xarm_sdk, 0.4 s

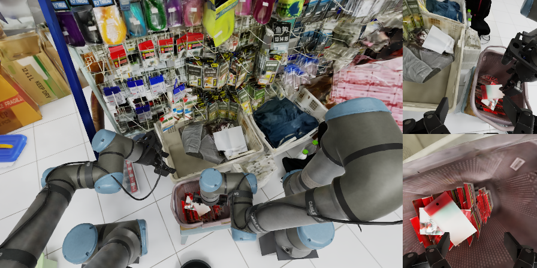R 154 -53 397, 1 -5 -100, -18 -98 5, 88. L 285 106 567, 7 -63 -77, -91 -36 21, 88. Camera -102 4 1380, 54 -3 -84, -6 -100 0
right.set_servo_cartesian([154.3, -52.7, 397.5, 177.4, -1.0, -10.4])
right.set_gripper_position(850)
left.set_servo_cartesian([285.1, 106.0, 567.1, 164.6, -36.7, -58.7])
left.set_gripper_position(850)

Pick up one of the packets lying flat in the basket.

right.set_servo_cartesian([139.8, -26.1, 394.4, 180.2, -0.2, 24.6])
left.set_servo_cartesian([284.9, 105.9, 567.1, 164.6, -36.7, -58.7])
left.set_gripper_position(847)
